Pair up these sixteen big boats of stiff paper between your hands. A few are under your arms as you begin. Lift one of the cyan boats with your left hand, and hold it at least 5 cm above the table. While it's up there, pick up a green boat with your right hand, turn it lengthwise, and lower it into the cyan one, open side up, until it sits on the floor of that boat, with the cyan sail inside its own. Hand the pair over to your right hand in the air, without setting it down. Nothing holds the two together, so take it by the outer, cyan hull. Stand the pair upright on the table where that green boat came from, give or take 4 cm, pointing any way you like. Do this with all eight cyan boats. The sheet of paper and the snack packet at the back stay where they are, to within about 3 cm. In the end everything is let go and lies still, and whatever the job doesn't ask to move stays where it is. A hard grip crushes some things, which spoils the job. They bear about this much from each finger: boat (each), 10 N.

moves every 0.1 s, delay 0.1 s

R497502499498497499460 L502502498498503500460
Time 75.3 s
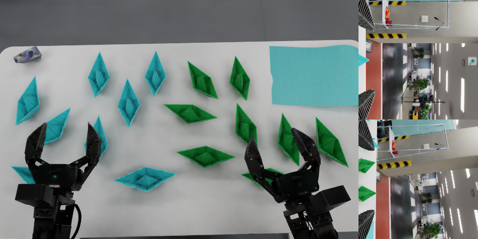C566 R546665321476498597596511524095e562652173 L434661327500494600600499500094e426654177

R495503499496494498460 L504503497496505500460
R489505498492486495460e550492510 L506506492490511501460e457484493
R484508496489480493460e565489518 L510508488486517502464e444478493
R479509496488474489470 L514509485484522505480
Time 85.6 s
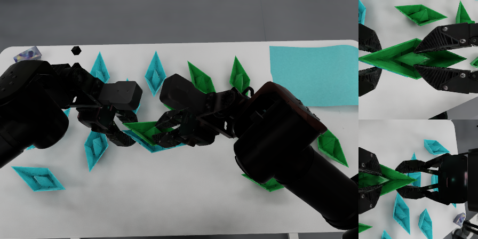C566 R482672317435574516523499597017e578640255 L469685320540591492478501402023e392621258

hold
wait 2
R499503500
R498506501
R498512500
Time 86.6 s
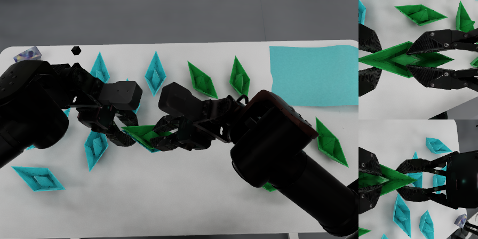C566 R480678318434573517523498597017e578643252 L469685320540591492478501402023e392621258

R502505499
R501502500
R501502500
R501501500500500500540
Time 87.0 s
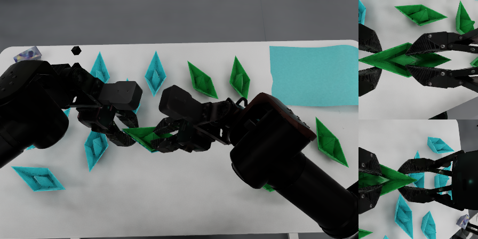C566 R480680317434573517523498597017e578643252 L469685320540591492478501402023e392621258

R501501500500500500540
R501501501500500500540
R501501501500500499534
R500502500500500500523
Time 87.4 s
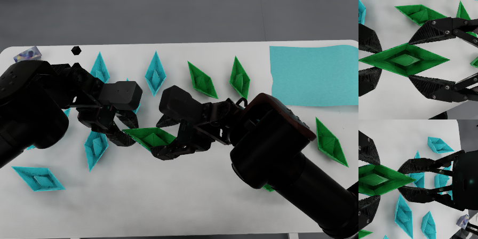C566 R480681317434573517523498597059e578643251 L469685320540591492478501402023e392621258

R499501501500500501513
R497508501499500502505
R495514502
R494518501
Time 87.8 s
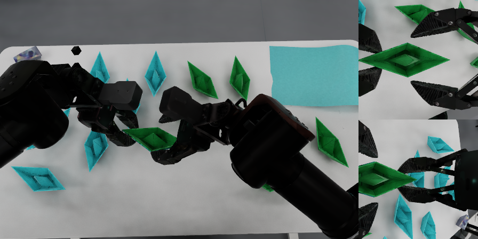C566 R479684318433572517523499597077e577644251 L469685320540591492478501402023e392621258

R493518500
R495511499500500501495
R498504498500501501495
R500500500500501500491
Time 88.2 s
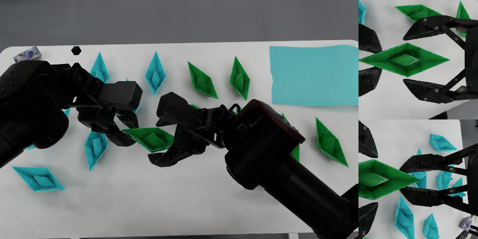C566 R478688318432572517523499597075e576646249 L469685320540591492478501402023e392621258

R500499500500500500491
R499498501500500500492
R499498501500500500495
hold
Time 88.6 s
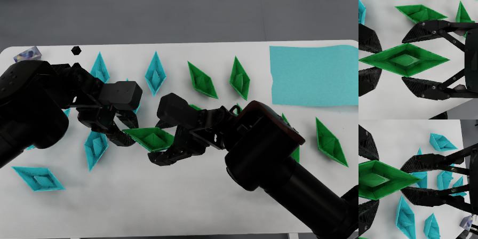C566 R478688318433572517524499597067e576646249 L469685320540591492478501402023e392621258

hold
hold
R499499500500500500507 L494499501499500500515
L487498502499500500515
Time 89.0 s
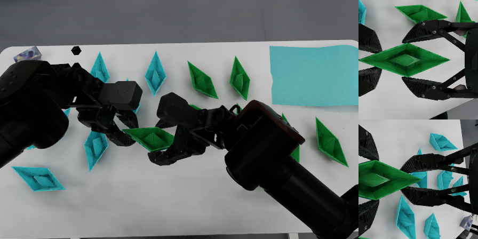C566 R478688318433572517524499597067e576646249 L468685320540591492478501402024e391621258

R507500499500498500500 L470497505500497501512
R515501498500497500500 L457497507501493501505
R533502498500495499500 L450499503500485500500
R546501496499492499500 L450501500500479500500
